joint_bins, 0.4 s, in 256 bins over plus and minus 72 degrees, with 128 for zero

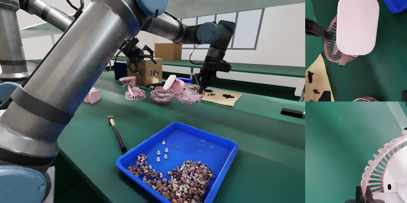R joints -76 -133 -57 -82 104 121, 758 -177 150, -11 21 -97, -95 27 17, 6. L joints -106 -94 -120 -12 83 83, 541 -20 251, 61 -32 -72, -74 9 -67, 87. Camera 162 -717 365, 46 82 -34, 87 -49 0

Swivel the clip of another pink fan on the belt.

133 128 129 125 125 150 0 121 123 125 150 137 135 255
